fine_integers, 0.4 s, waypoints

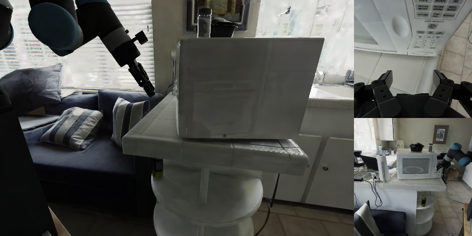R 400 -119 154, 36 -37 -86, -71 -71 1, 68. Camera 2 -531 274, 74 56 -36, 61 -79 1
40037,-11889,15374,26239,-10811,7290,6759

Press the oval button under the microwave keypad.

40032,-13218,13065,26248,-10813,7275,40
